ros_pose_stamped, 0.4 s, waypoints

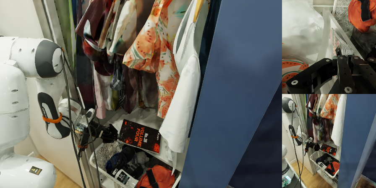R 441 -2 64, 42 -85 -32, -15 28 -95, 6. Camera -31 -479 900, 61 47 -64, 61 -80 0
pose: {position: {x: 0.4411, y: -0.0016, z: 0.0645}, orientation: {x: -0.188, y: 0.789, z: -0.570, w: 0.130}}
gripper: {position: 0.0063}

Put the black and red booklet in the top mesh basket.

pose: {position: {x: 0.3690, y: -0.0397, z: 0.0804}, orientation: {x: -0.084, y: 0.814, z: -0.575, w: 0.009}}
gripper: {position: 0.0000}
